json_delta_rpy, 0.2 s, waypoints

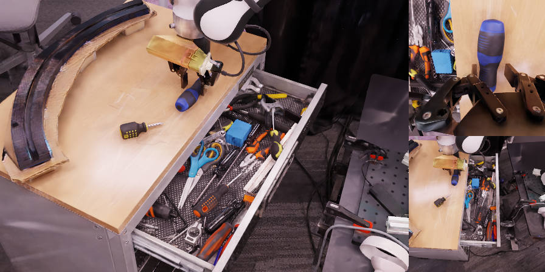R 600 3 29, 0 -1 -100, 100 -8 0, 46. Camera 199 846 827, 28 -63 -72, -91 -41 0

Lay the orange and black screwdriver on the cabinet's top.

{"arm": {"position": {"x": -25.7, "y": 32.4, "z": 51.0}, "rotation": {"roll": 0.1, "pitch": 0.7, "yaw": 0.0}}}
